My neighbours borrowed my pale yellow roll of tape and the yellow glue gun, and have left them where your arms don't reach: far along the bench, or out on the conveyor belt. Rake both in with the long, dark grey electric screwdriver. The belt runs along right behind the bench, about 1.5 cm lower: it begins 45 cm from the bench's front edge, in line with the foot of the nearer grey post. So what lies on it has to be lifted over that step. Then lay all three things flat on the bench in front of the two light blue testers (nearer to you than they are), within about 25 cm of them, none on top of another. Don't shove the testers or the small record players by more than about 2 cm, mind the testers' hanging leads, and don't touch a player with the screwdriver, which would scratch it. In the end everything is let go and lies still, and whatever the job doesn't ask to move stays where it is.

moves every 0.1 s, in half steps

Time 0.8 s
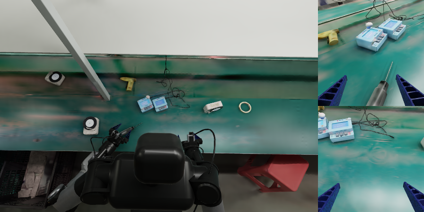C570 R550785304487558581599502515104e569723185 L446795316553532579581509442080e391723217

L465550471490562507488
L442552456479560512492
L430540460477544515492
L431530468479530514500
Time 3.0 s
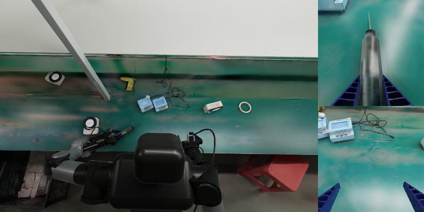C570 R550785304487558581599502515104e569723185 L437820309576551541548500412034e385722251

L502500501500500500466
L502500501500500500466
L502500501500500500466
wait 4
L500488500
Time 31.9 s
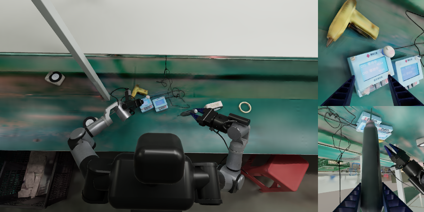C570 R554744331437560548436494424033e597736239 L468797366528579555589458516055e404725282

R632506502478536502490 L419532560524542547500
R630508503477538500490 L426520554518536543500
R628508505479540500490 L430512547517528537500e506492513
R631508508480540497490 L454506534512520526500e504498505
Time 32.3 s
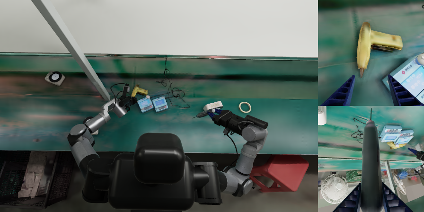C570 R584745332453569555415482450033e604729236 L452802377518577561598491483055e405721286

R631512506480542495490e535458490 L472504518506510515500
R629510509482542495490e533458493 L493498510504504505500
R628512511484544494490 L499498504
R629510515486546494490
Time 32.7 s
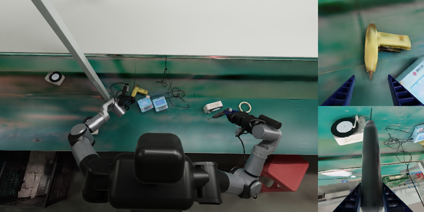C570 R608747334472577557404481478033e609723235 L449803379516577562598496480055e405721286

R627510516485546492490
R628508518487550491490
R624510519489552491490
R623510521489554491490
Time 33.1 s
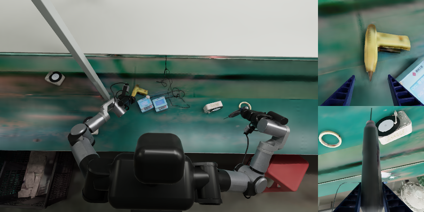C570 R636750337498584555402487517033e613717239 L449802379516577562598496479055e405721286

R623508523491556490490
R622506526495558489490
R618508527495560489490
R595508527497554488490
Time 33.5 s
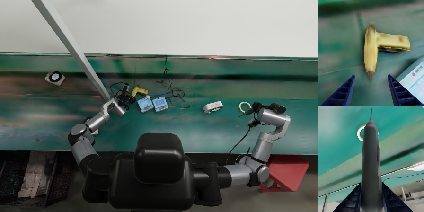C570 R665752343531585543422497562033e614711252 L449802379516577562598496480055e405721287

R576504524499546490490
R546502516498530494490
R528498511499518496490
R514498504499508498490
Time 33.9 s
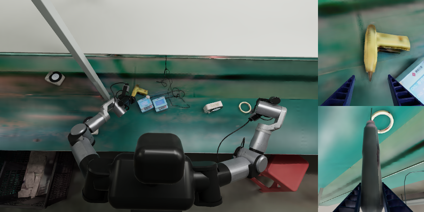C570 R674753346542584535436500577033e613709261 L449802379516577562598496480055e405721287

R504498501
hold
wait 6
L499508504
L501514510
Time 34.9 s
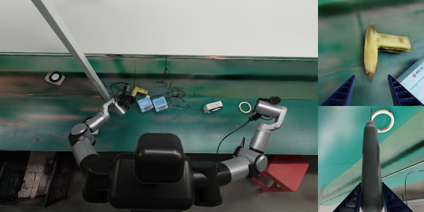C570 R674753346542584535436500577033e613709261 L450803380516576562598496480055e407721287

L504532520501498498500
L506544527503496495500
L501552527
L499550532502496499500
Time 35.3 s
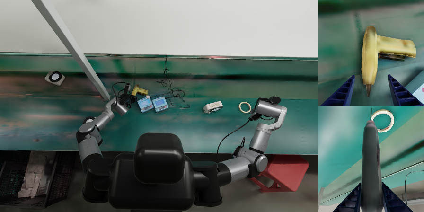C570 R674753346542584535436500577033e613709261 L452812386518575564598493481055e415725290

L500544529
L498538523500496500500
L495526520
L494520516
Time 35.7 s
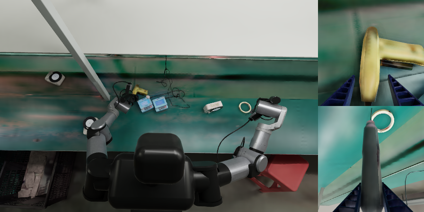C570 R674753346542584535436500577033e613709261 L453818390517575564598492483055e427726293

L494510508501500502460
L492502502501498502460
L494500502500500500460
L498502499500502500468
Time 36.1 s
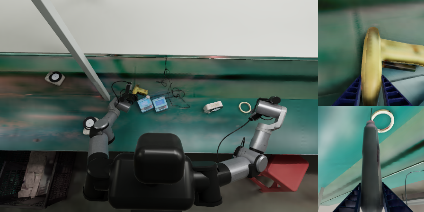C570 R674753346542584535436500577033e613709261 L452819391517575564598493483033e430726294

L496500501500500500468
L498500501500500500468
hold
hold
hold
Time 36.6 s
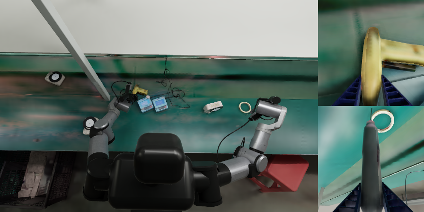C570 R674753346542584535436500577033e613709261 L452819391517575564598493483033e430726294

hold
hold
L498490499
L498478499502500499490
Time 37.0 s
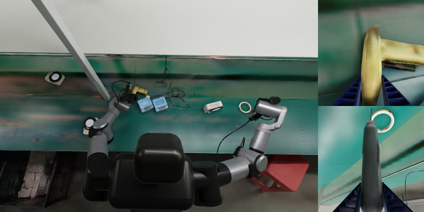C570 R674753346542584535436500577033e613709261 L452818391516575564598493483033e429726294

L497462497505504496490
L497450490507506494490
L486442487509504493490
L486440481509506493490
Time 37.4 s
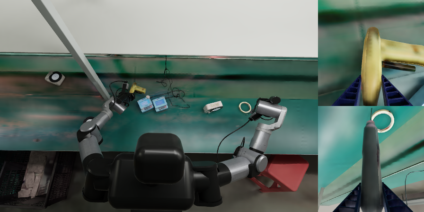C570 R674753346542584535436500577033e613709261 L449809390520571568598491481033e415724290

L491454482507504494490
L495468489505502496490
L500486494
L500494500
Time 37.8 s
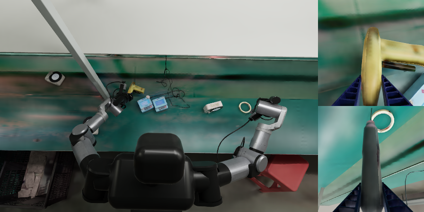C570 R674753346542584535436500577033e613709261 L447802387523568570597490478033e406722286

hold
hold
L495494491500502500490
L488490480
L472486454502506499490
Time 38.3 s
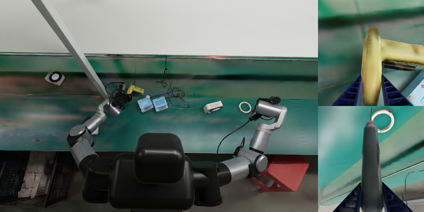C570 R674753346542584535436500577033e613709261 L445801384524568569597490477033e402721283

L468480432503510497490
L468480403503512497490
L478478386505514496490
L497490374505516496490
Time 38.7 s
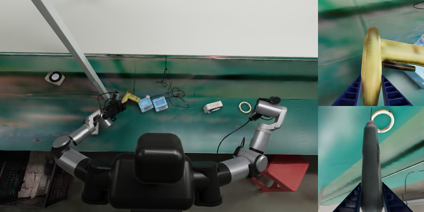C570 R674753346542584535436500577033e613709261 L438797364530565569594490468033e388717267

L514498373505516496490
L537508375505516496490
L545516381503514497490
L561526393503512495490
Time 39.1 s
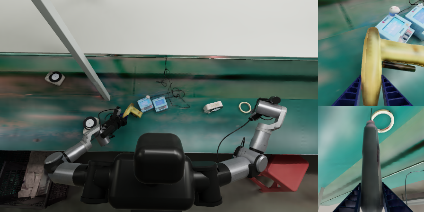C570 R674753346542584535436500577033e613709261 L445800339539562568590491457033e384720248

L566532404503512497490e526548416
L556544428503508495490
L539554454501504496490
L516558477
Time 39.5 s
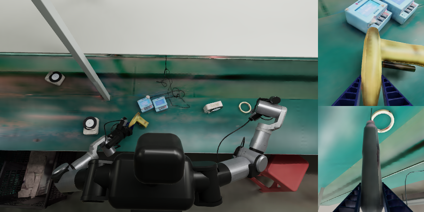C570 R674753346542584535436500577033e613709261 L455809326544560567587490452033e390729236

L507554488
L501542496
L502530499
L502514501
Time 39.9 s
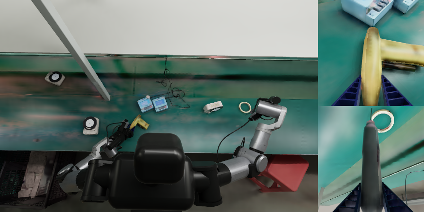C570 R674753346542584535436500577033e613709261 L456817325544561566587490452033e393733236

L502504501
hold
hold
hold
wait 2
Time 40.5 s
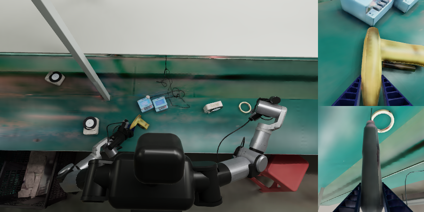C570 R674753346542584535436500577033e613709261 L456817325544561566587490452033e394734236

hold
hold
R501504512503500497490 L500500500500500500521
R503506524505500495490 L500500500500500500521
R500518550508500491490 L500500500500500500517
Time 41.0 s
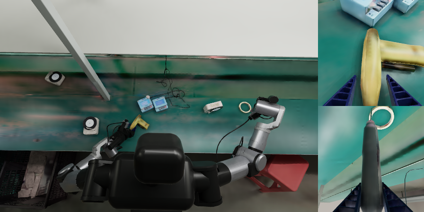C570 R675753350545581537437501577033e612710263 L456817325544560566587490452051e394734236

R503524568511500488490
R498538567509500489490 L496492493
R499544556507500490490 L492482488
R494548529505500496490 L476462474
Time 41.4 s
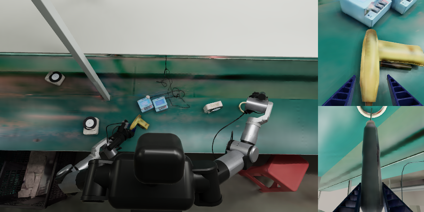C570 R676760362552575542437501577033e607713270 L455814323544560566587490451053e392731234

R493548504 L469446463
R486530479 L452436462500500500506
R471516465 L440430465500500500506
R464502454500486500490 L422430474500498500509
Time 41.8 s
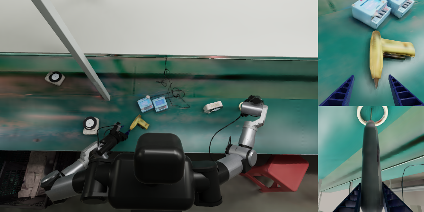C570 R672765357551575543435500576033e607718263 L444801316544560567587490451059e383717227

R459500449498474501490 L415430479500498500506
R460498434496456499490 L416440484498500501507
R456498432496440501490e522492381 L429450485498500501505
R460498424496436499490e517480393 L450468491
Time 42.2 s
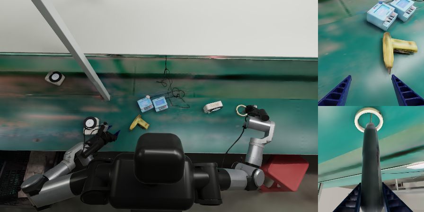C570 R661765345531577556412502547033e612718242 L429789313544560567587490451068e376699225

R460498426496436501490 L469482492
R451498429494436502490 L484490496
R441500432494438502490 L493498498
R425500442494446502490
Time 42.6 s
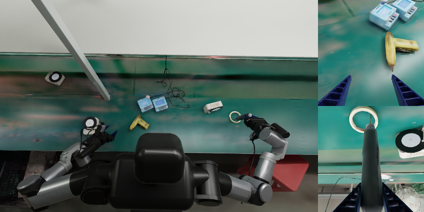C570 R648765331501580561400502499033e614713228 L426787313544560567587491451068e376696224

R418500455496454501490
R403500474499464502490
R402500484499474502490
R396500494499480502490
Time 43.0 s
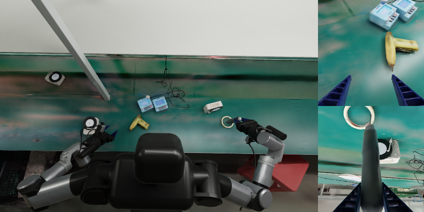C570 R631765326487581558403502476033e613713223 L426787313544560567587490451068e376696224

R396500500498484501490
R394500501500484500490
R394500501501484502490
R394502501501486502490
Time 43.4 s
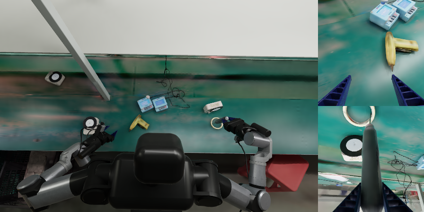C570 R608765326480581555407501464033e611714220 L426787313544561566587490452068e376695224

R394500501500486500490
R394500499500484500490
R392500500499484502490
R390500500499484502490
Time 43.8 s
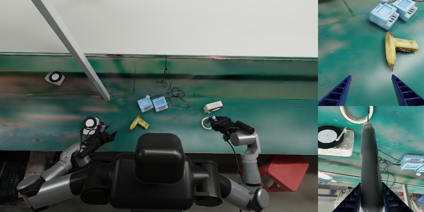C570 R587765327475582552411502455034e610716222 L426787313544561566587490452068e376695224

R390502500498484501490e492524523
R389502498499484502490e491528527
R387500497499484504490
R391502496499484502490
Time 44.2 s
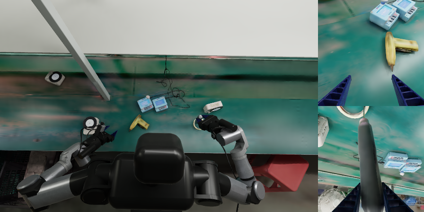C570 R567765328471582549416502446035e609720228 L426787313544561566587490452068e376695224

R389502496499484502490
R389500498499484502490
R389500498499484502490
R395500505499482502490
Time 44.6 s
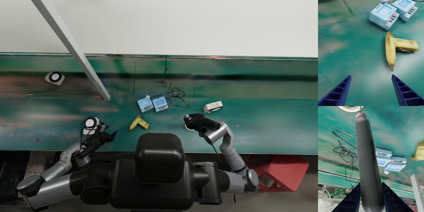C570 R549766328467582546421502439035e608725238 L426787313544561566587490452068e376695224

R398498508499480502490
R408498514498482501490
R413500516498482501490e456530571
R419500521499482502490e453528568
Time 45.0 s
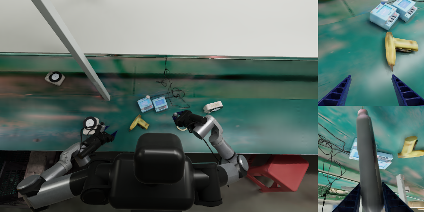C570 R530766331461583540430502429034e601731253 L426787313544561566587490452068e376695224

R421498522499482502490
R427498523500482500490
R430498524500480500490
R434500525498482501490
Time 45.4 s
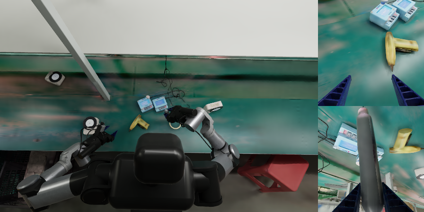C570 R514766336456583534441502419034e592732268 L426787313544561566587490452068e376695224

R434500525498482501490
R449500519498486501490
R464498512498490501490
R480500504
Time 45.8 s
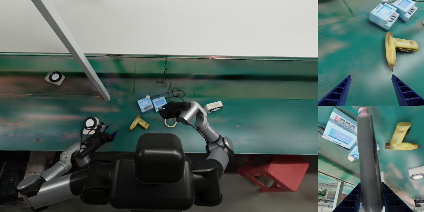C570 R505766340454584529449501414034e586732276 L426787313544561566587490452068e376695224

R489498499e489508499
R495500497
R496498499
hold
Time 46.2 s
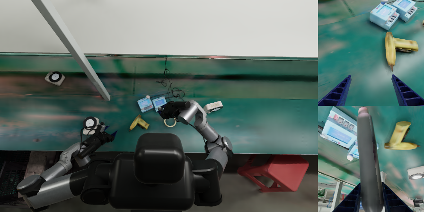C570 R505766340453584528449501414034e585732276 L426787313544561566587490452068e376695224

R496500499
hold
hold
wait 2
R488496501
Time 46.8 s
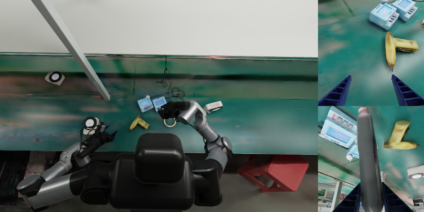C570 R504765340453584528449501414034e584733277 L426787313544561566587490452068e376695224

R476494503
R461496501
R452500501
R454500501
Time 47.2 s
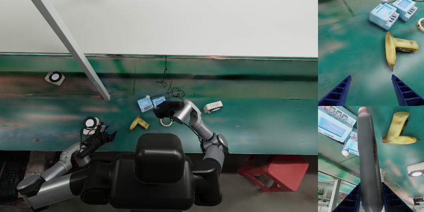C570 R497765341453583529449501414034e579733280 L426787313544561566587490452068e376695224

R461500501
R477494500
R489488499
R502468499
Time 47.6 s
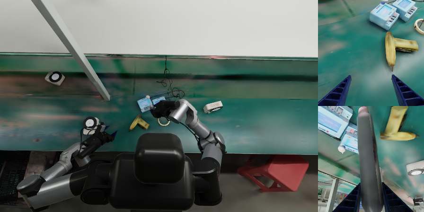C570 R492763341453584528449500414034e576733283 L426787313544561566587490452068e376695224

R510450499
R511452503e501488512
R511464501e501490510
R501480498
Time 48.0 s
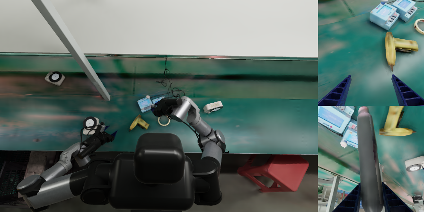C570 R494755341453584528449500414034e576730285 L426787313544561566587490452068e376695224

R502492501
hold
hold
hold
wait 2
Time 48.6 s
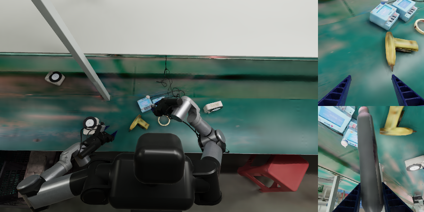C570 R494755341453584528449501414034e576730285 L426787313544560566587490452068e376695224

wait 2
R504504493499496496490
R510510485498490492490
R522526467498478484490
R531538454495470474490
